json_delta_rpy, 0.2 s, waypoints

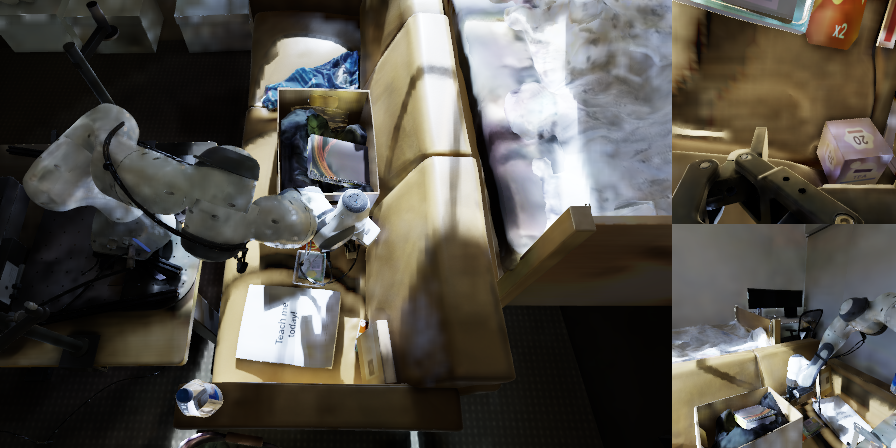R 551 62 -225, -5 14 -99, -14 98 15, 88. Camera 508 -536 1063, 1 46 -89, 100 -2 0

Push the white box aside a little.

{"arm": {"position": {"x": 13.4, "y": 7.5, "z": -10.5}, "rotation": {"roll": 1.7, "pitch": -1.4, "yaw": -3.0}}}
